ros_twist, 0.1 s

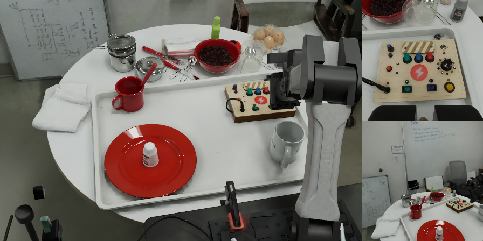R 506 -146 98, 70 -5 -72, -9 -100 -2, 0. Camera -277 288 947, 67 -13 -73, -20 -98 0

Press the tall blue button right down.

twist: {linear: {x: 0.006, y: -0.004, z: 0.006}, angular: {x: -0.02, y: -0.02, z: -0.03}}
gripper: {position: 0.000}
